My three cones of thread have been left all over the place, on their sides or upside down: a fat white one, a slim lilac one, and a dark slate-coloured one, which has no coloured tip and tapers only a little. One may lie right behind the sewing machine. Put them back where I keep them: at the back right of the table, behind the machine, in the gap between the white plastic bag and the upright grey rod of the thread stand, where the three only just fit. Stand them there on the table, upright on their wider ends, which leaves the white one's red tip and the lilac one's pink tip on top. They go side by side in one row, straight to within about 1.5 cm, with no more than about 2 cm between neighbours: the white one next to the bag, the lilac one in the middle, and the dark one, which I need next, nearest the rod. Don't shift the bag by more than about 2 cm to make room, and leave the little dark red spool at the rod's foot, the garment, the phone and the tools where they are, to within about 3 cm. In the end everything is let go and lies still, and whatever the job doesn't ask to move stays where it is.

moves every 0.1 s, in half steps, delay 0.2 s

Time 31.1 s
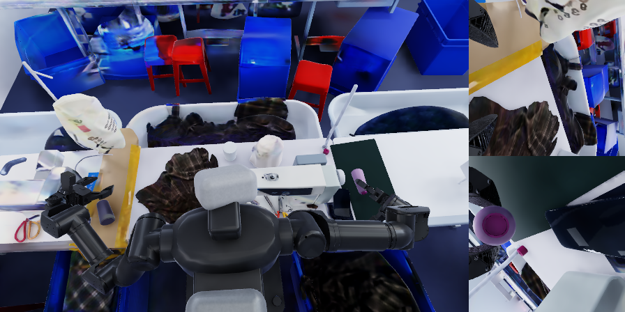C560 R652812391471556577425436518048e626713302 L352783380537557573590497457093e393762279

R486488523484514519490
R490482525493510513490
R490484523489510513490
R486488523482514519490
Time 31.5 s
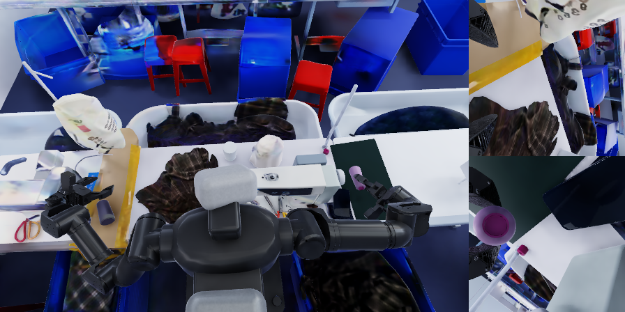C560 R649810395470559575434430529048e625713304 L352783380537557573590497457093e393762279

R490480527493510513490
R492480529493512513490
R486490521483516517490
R490482529491512513490
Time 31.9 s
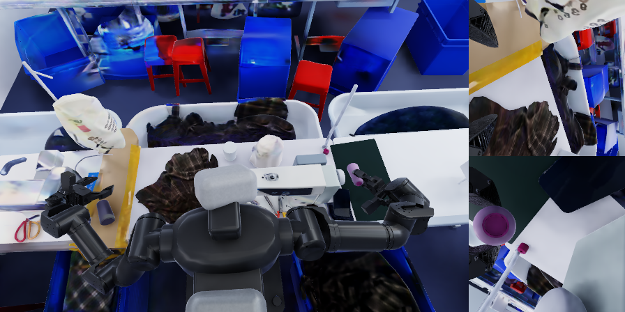C560 R646809397469564570444428541048e625715305 L352783380537557573590497457093e393762279

R490482531493512513490
R486490527487516515490
R488484527491514513490
R488484527491514513490
